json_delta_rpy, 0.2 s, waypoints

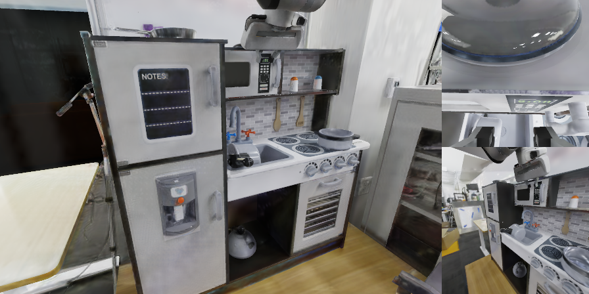R 697 -199 330, 45 -7 -89, -15 -99 1, 33. Camera 120 332 290, 81 -49 -33, -52 -85 -3

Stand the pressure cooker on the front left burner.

{"arm": {"position": {"x": -58.5, "y": 34.3, "z": -41.9}, "rotation": {"roll": 0.8, "pitch": 2.8, "yaw": 6.0}, "grip": 0.74}}
